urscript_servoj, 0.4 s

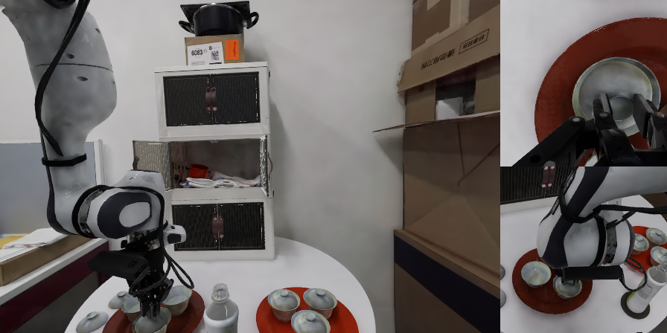R joints 7 15 -2 -155 3 169 2, 394 42 84, -1 0 -100, -2 100 0, 26. Camera 25 -382 459, 92 37 -6, 37 -93 -4
servoj([0.1277, 0.2616, -0.0269, -2.7041, 0.0582, 2.9481, 0.0275])
rq_move(180)

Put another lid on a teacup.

servoj([0.1145, 0.2809, -0.0161, -2.6948, 0.0629, 2.9604, 0.0177])
rq_move(255)
